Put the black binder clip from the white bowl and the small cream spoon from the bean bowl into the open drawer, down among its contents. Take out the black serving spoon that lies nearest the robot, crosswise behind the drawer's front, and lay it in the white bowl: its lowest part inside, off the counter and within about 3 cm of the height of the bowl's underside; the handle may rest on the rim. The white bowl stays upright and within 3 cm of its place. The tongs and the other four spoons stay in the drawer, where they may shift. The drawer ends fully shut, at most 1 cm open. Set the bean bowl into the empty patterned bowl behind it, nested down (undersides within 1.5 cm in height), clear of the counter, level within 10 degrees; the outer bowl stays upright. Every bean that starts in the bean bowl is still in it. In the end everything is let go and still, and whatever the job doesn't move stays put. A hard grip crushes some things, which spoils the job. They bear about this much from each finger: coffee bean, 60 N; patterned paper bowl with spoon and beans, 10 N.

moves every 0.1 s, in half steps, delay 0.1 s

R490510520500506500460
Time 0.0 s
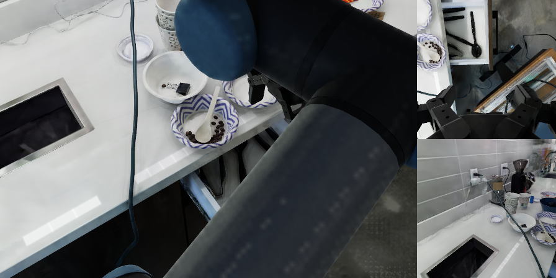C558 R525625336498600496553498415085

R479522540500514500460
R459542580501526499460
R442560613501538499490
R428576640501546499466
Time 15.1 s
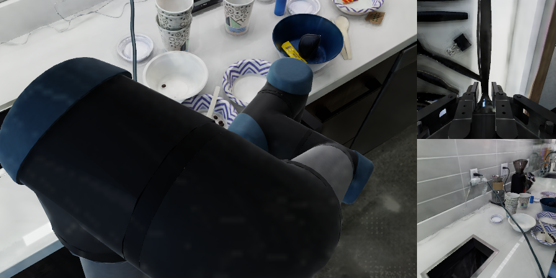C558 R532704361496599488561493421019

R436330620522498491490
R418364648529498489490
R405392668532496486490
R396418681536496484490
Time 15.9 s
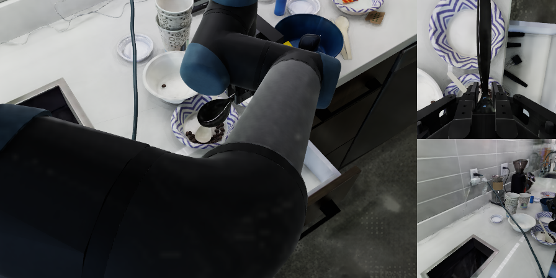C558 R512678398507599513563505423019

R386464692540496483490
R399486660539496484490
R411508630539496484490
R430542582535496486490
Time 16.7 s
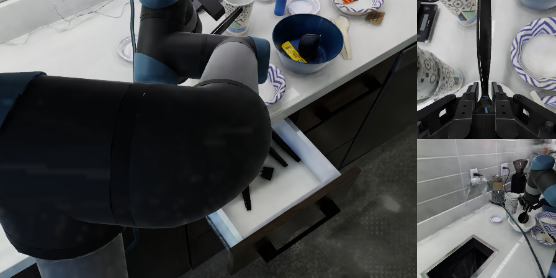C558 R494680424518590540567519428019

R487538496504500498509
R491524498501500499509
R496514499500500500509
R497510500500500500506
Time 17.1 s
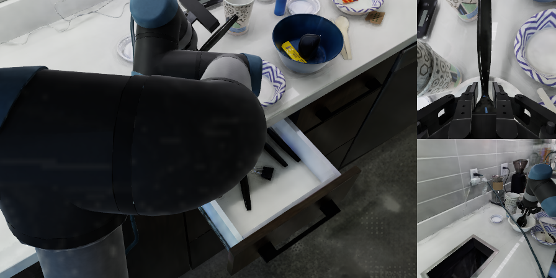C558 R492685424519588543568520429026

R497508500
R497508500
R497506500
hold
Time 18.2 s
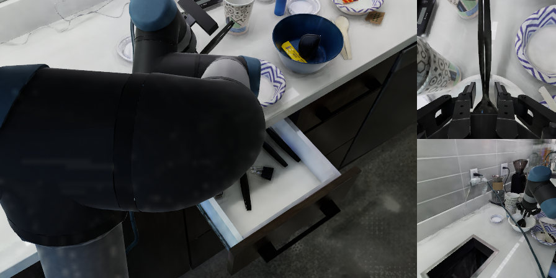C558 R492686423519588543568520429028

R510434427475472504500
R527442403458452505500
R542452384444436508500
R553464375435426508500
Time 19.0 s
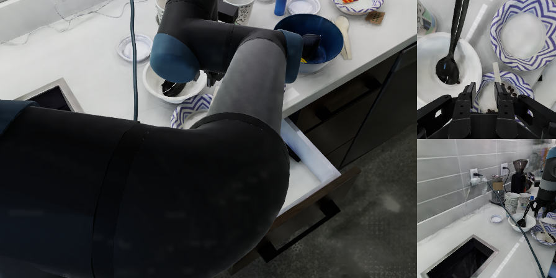C558 R500678399502600508592501461028

R521484462480476504500
R512486481490486502500
R508488494496494502500
R506488500
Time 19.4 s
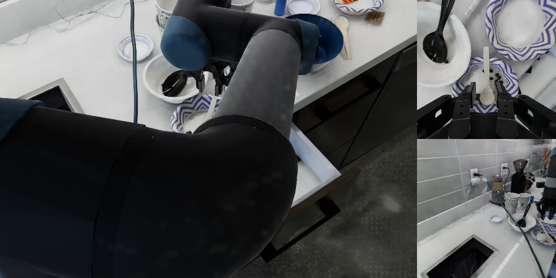C558 R502677394500600499596500471028

R503488503
R503490503
R502492504
R500496503
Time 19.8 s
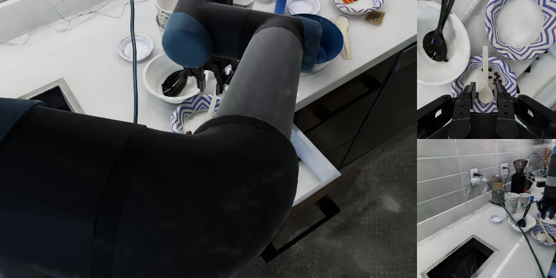C558 R503676395500600499596500472028

hold
hold
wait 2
R500530500
R499560499
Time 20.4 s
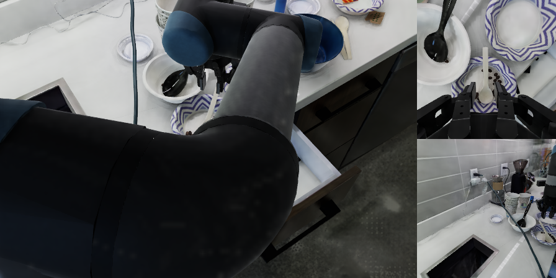C558 R503676395500600500596500471028

R500596497
R500624497
R498618496
R500606494
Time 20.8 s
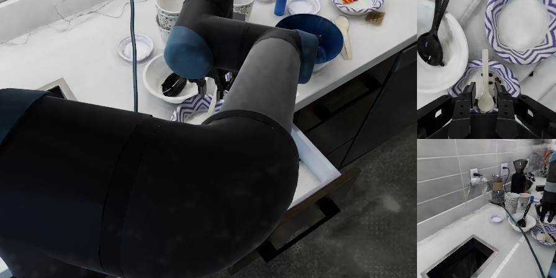C558 R503684395500600500596500471028

R498576493
R498552493
R498530493499500501472
R500516494499500501472
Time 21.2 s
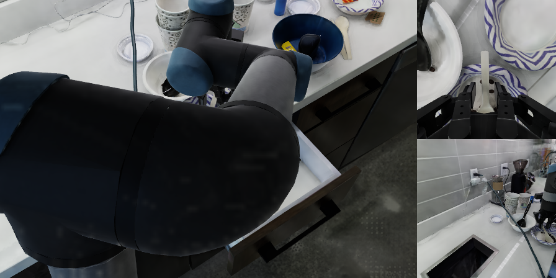C558 R503694395500600500596500471028

R500508494499500501472
R500502497
R500498497499498499484
R500498497499498499489
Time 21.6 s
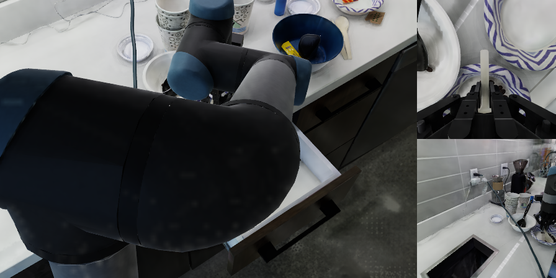C558 R503695395500600500596500471011

R500498497499498499489
R500498497499500499489
hold
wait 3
R501470499
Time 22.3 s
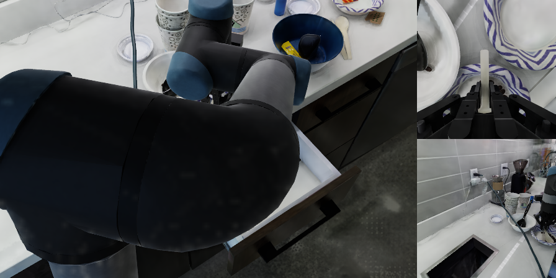C558 R503695395500600500596500471011

R506444497
R529426486497508503490
R554414477496516504490
R599438455492530506490
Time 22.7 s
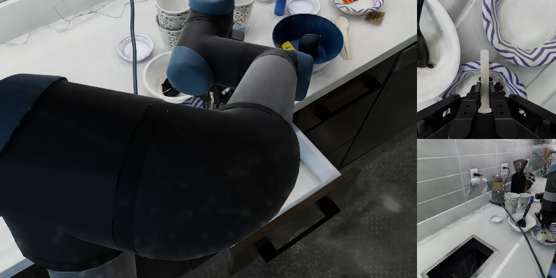C558 R504691394500600499596500471011

R636462438490542507490
R664492422488552508490
R683516413486558509490
R682548412486558509490
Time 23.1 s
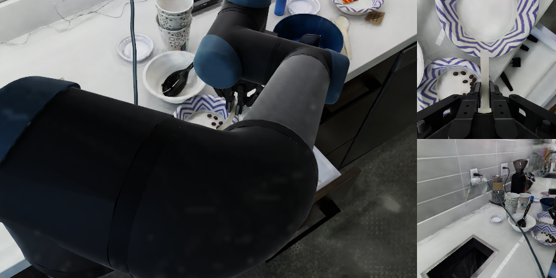C558 R518687387497600494590501457011

R676572412486556509490
R650606423488548508490
R625636435489540506490
R591660451492530506490
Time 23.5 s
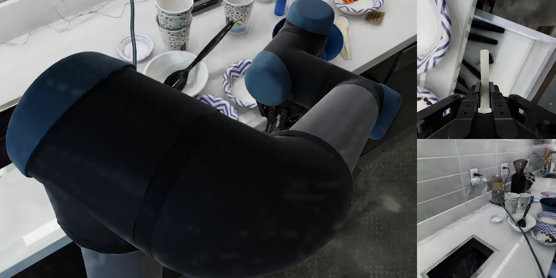C558 R539695377491599490578500437011

R565676465493522505490
R544680476497514503490
R532678483497510503490
R522652488499508501490
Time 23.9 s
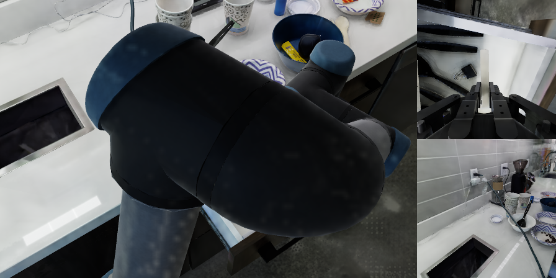C558 R548716372488599488571500430011

R517628491
R511586494500504500514
R508552497500502500513
R504528498500502500513
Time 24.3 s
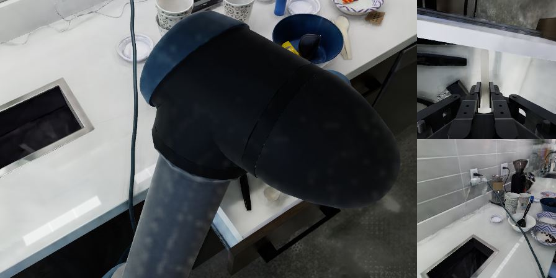C558 R551733371487598488569500428011

R503512500500500500513
R503504500500500500509
hold
hold
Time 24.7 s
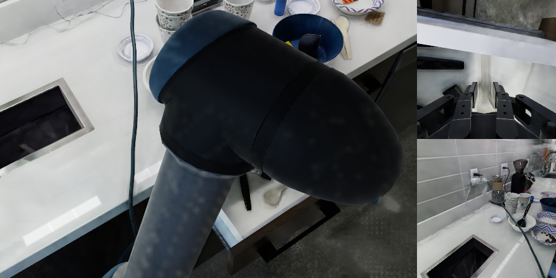C558 R551734371487598488569500428024

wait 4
R500474500
R500450500
R500404489509504502476
R501366479514506505476
R500342459523508508476
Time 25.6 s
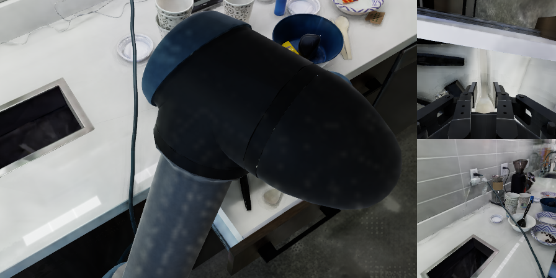C558 R551727370487598489569501427024

R496332439530512511490
R495354405539514517487
R494376377545518519500
R492416346552520523500
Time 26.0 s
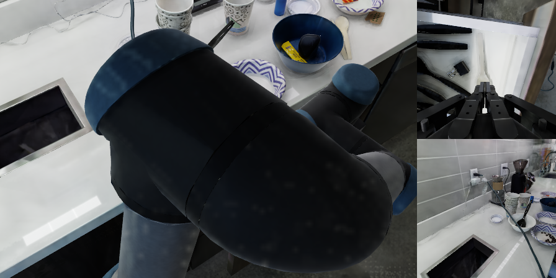C558 R551710363482598500565512425001

R493450325558522523500
R492492332558522523499
R489524346556520522499
R488566386549518518499
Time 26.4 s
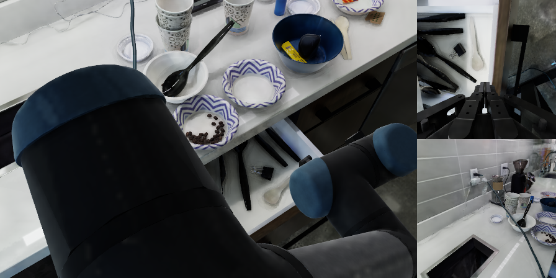C558 R551703341472592526555538426001

R487596417543516515499
R488604454533514511499
R489602476526510510499
R490574491516508506499
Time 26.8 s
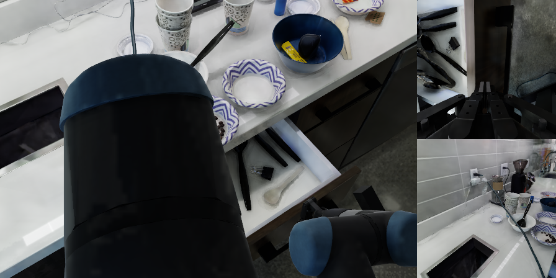C558 R550713332469585542548552430001

R491548498510504504499
R494526500506502503499
R496514502
R497506500
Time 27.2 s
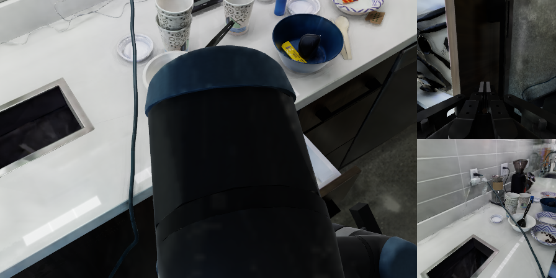C558 R549720331468582547546557432001

R497504500
hold
hold
hold
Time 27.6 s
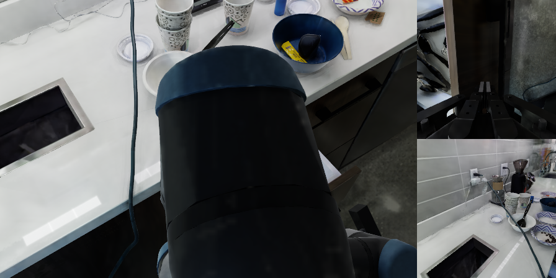C558 R549721331468582548545558432001

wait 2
R492498512
R484500523
R467498551507500504499
R451498574512500508499
R435496598520500513499
R423496614526500519499
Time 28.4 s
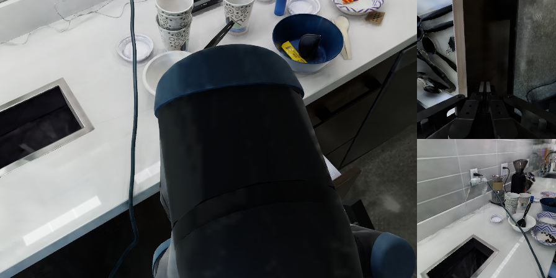C558 R546721336467580549545560433001

R416494624532500521499
R412492628533500523499
R411492630532500521499
R411494630526500519499
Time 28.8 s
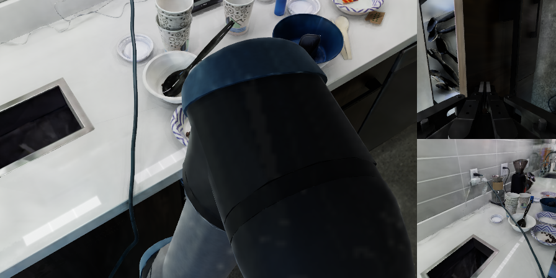C558 R537720350461571559540570441001

R412494625519500515499
R414496622513500509499
R424496612506500505499
R431498602
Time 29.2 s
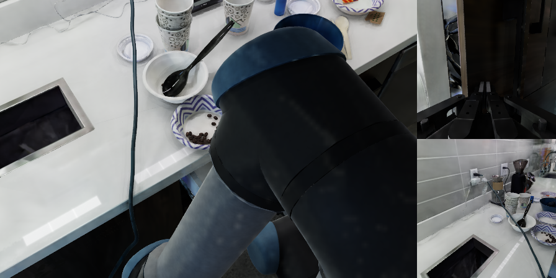C558 R526720365457563565535578448001

R444498582
R456498566
R471498544
R483498528
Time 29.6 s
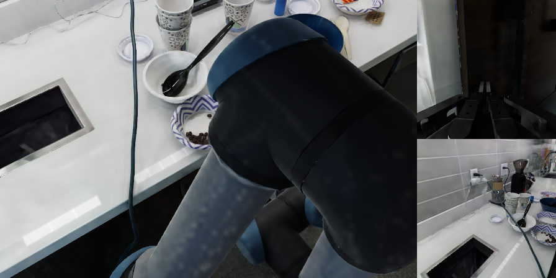C558 R519720375456562565534578448001

R491500516
R498500509
R499500504
hold
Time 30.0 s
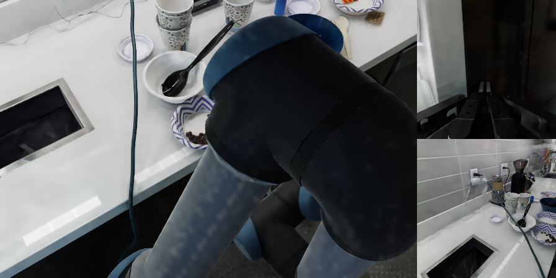C558 R517719378456562565534578448001

hold
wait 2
R516492480
R528482461
R533456446499500499520
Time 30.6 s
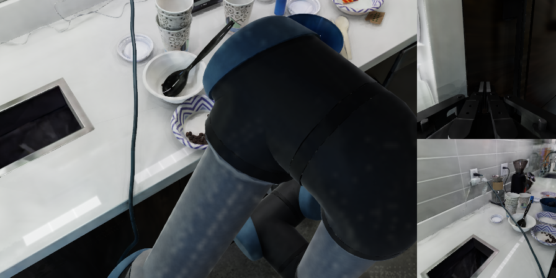C558 R518719378456562565534578448001

R533432438499500499520
R522390438494500495520
R510356442490500493520
R485340451487500491509
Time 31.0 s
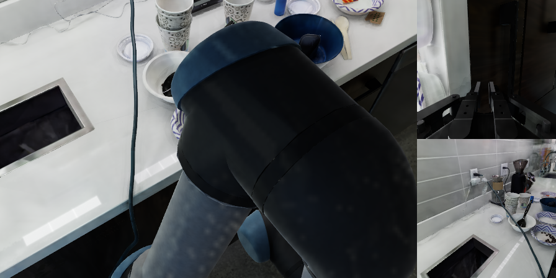C558 R522712371457563564535578447016

R463334458483500489500
R444364473485500489500
R433396484485500489500
R444434492490500493500
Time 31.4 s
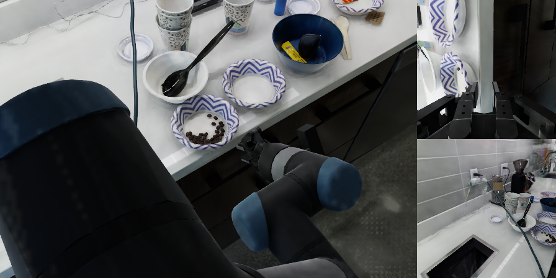C558 R518691366460569560538572442021

R462462497493500496500
R477480498
R489488500
R494494500
